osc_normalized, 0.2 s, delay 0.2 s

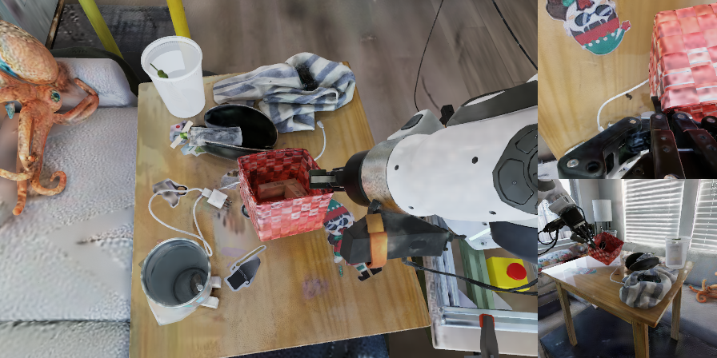R 389 87 119, 35 -37 -86, 93 21 29, 3. Camera 461 357 649, 3 -45 -89, -100 -7 0

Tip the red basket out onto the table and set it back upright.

[-0.016, 0.000, -0.011, 0.252, -0.020, 0.009, 1.00]
